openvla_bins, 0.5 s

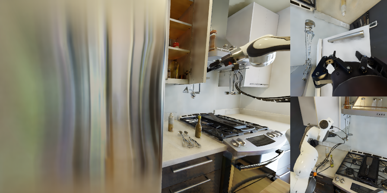R 502 -215 746, -67 34 66, -69 4 -72, 81. Camera 444, 2 -100 -9

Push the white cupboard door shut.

82 125 139 128 153 131 232
